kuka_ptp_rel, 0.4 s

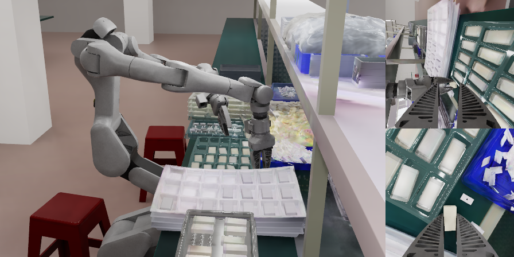R joints 0 -21 -104 -54 6 -3 69, 638 -116 27, 8 5 -100, 86 49 10, 27. L joints 67 63 26 -108 25 -41 -32, 495 38 148, 31 -81 -50, -18 47 -86, 45. Camera 523 -1769 808, -9 93 -34, 100 10 0

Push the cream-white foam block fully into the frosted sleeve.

R: PTP_REL {A1 6.33, A2 -8.94, A3 0.97, A4 -15.42, A5 10.10, A6 -6.23, A7 2.52}
R: GRIP(17.0)
L: GRIP(45.1)
